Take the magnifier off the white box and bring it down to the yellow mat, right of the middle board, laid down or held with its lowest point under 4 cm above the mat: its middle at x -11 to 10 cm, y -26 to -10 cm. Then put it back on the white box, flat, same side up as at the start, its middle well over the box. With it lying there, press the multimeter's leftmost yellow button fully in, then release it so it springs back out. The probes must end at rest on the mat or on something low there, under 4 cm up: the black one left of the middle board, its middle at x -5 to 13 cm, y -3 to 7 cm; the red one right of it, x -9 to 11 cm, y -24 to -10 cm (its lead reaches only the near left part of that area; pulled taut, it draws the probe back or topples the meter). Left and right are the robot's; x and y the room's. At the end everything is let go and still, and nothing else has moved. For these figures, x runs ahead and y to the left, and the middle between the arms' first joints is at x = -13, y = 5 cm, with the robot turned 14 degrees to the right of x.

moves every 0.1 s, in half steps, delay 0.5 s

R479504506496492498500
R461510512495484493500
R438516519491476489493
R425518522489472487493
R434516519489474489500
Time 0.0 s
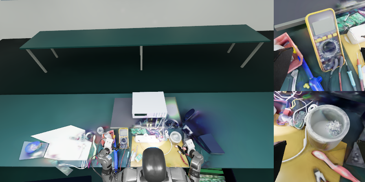C550 R592763322470561573593502537082e585746251 L456749318531559575593498463082e452743258

R432520517489474489495
R430522519487474487495
R434520519489474489500
R432520517487474487495
R430522519487472487495
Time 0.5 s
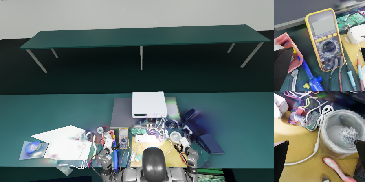C550 R581765325462566565586499551076e586746255 L456749318531559575593498463082e452743258

R436522517487476487500
R436526515487476489495
R432526517487474487495
R438522517489476487500
R440522514487476489495
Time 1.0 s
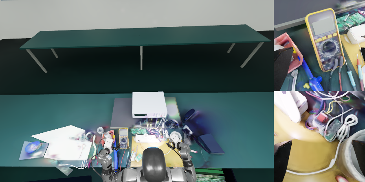C550 R566768330456574551574497567068e587745265 L456749318531559575593498463082e452743258

R448520513489480489500
R452516515491482491500
R461514512493486491500
R473508509495490493500
R477504510496490496500
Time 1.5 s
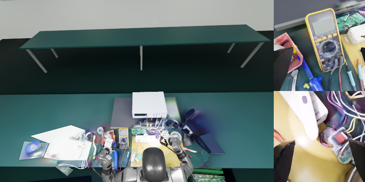C550 R551772334454581536559497581061e585744278 L456749318531559575593498463082e452743258

R481502510498492496500
R479500512500492498500
R481498512500492498500
R481496512500492498500
R481496512502494498500
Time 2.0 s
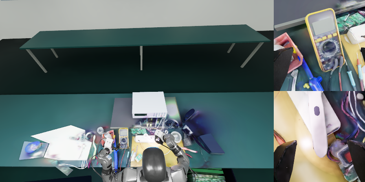C550 R542776336456586525549499587058e581742287 L456749318531559575593498463082e452743258

R483496510502494498500
R489494511
R493492511
R493492509
R495490510
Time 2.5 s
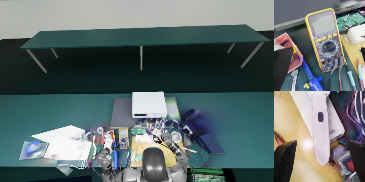C550 R539777337456588521544501590058e578741290 L456749318531559575593498463082e452743258

R495490510
R495490510
R497492508
R498494504
R500496502
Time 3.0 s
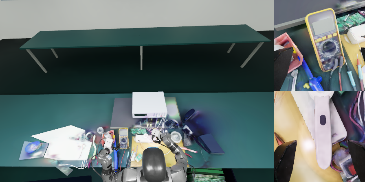C550 R538778337457588519543501590058e577741291 L456749318531559575593498463082e452743258

hold
hold
R487518507500498500493
R479536512500496500493
R483534510
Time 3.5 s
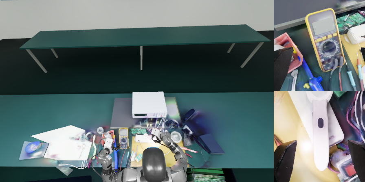C550 R537777338457588520542500591058e577741292 L456749318531559575593498463082e452743258

R489536509
R487534509500496498500
R483534506
R491530505
R491524505
R494516503
R496516502
